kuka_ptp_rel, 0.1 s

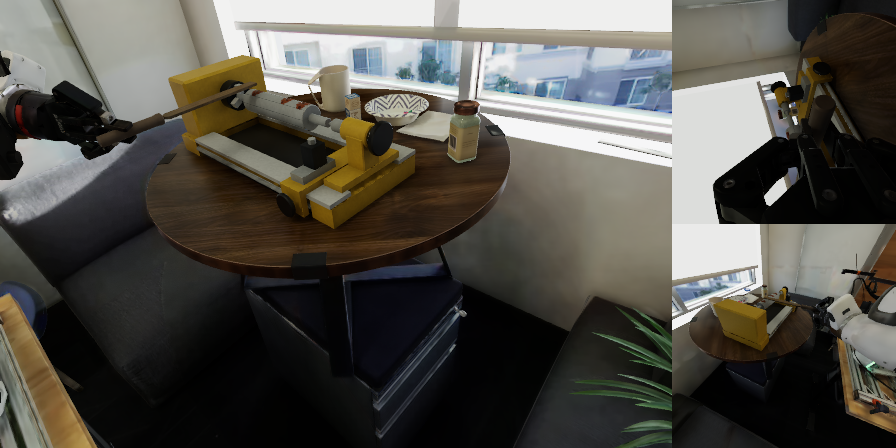R joints 33 -10 16 -154 -70 94 63, 386 65 161, 54 -81 -23, 0 27 -96, 20. Camera 218 -588 370, 54 59 -60, 67 -73 -11

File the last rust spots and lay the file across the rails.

PTP_REL {A1 0.01, A2 0.09, A3 0.03, A4 0.08, A5 0.04, A6 -0.05, A7 0.03}
GRIP(0.0)
